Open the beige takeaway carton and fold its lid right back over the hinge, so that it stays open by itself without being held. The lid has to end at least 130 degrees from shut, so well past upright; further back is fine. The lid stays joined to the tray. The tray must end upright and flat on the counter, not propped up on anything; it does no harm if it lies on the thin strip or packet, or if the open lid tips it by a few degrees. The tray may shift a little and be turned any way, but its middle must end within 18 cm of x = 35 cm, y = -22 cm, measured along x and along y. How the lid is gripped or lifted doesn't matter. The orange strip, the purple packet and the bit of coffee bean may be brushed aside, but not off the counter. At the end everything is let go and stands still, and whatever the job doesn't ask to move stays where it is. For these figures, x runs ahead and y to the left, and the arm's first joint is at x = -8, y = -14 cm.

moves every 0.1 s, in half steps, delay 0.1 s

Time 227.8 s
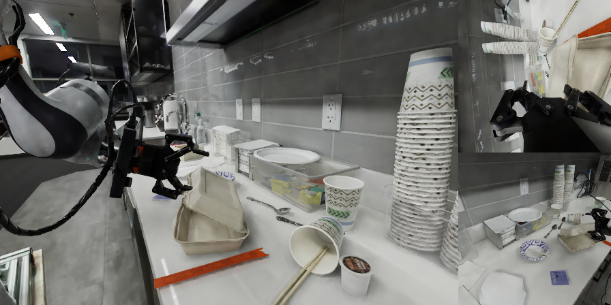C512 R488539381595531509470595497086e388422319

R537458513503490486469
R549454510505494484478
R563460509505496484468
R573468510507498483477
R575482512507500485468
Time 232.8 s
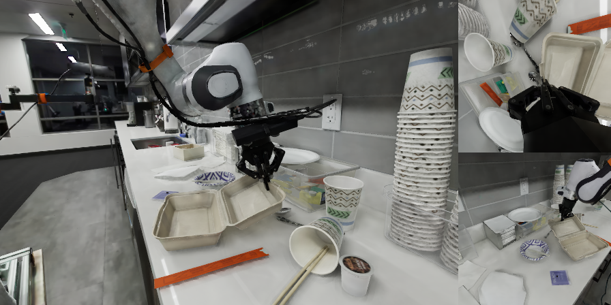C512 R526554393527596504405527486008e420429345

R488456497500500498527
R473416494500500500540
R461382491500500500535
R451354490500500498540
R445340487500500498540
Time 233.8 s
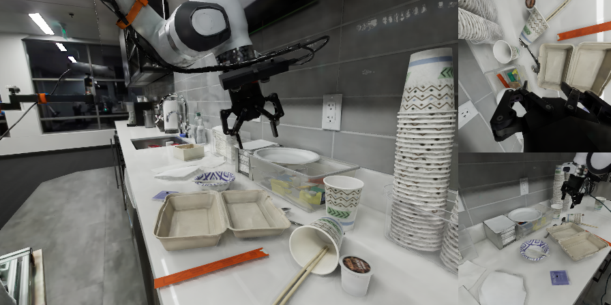C512 R520526393526596505405527487088e405423335

R487508493
R490504495
R494500497
R496496498
R498494498
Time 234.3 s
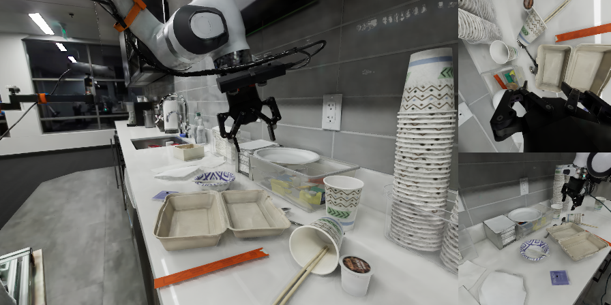C512 R518528392526597503405526485088e404423335

R500494498
R502496498
hold
hold
hold
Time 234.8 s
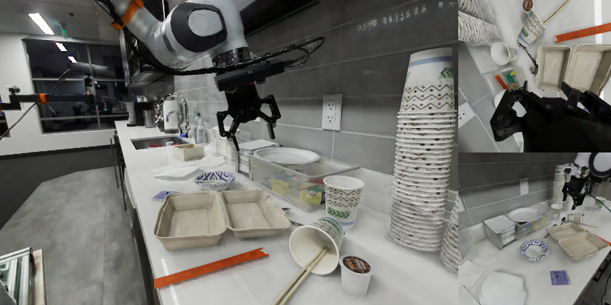C512 R518527391527596503405527487088e404423334

hold
hold
hold
hold
hold
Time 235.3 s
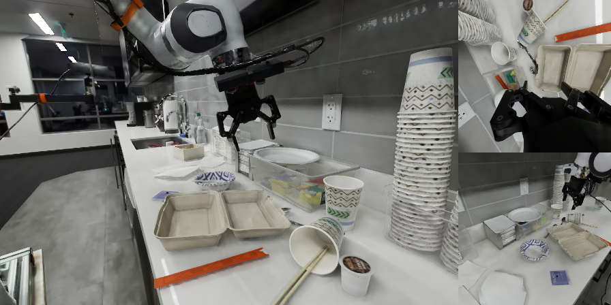C512 R518527392527596503405527486088e403423334

hold
hold
hold
hold
hold
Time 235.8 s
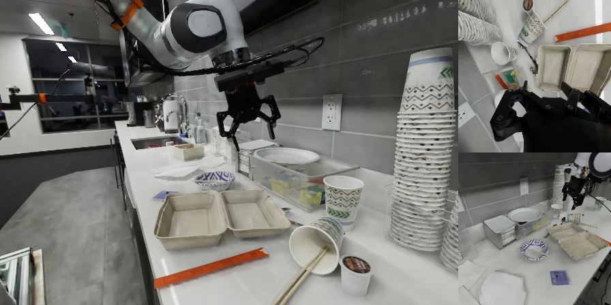C512 R518527392527596503405527486088e403423334

hold
hold
hold
hold
hold
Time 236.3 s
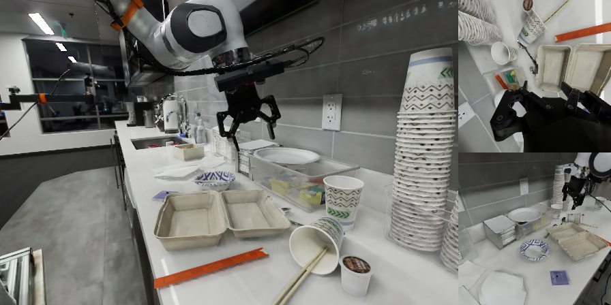C512 R518527392527596503405527486088e403423334

done
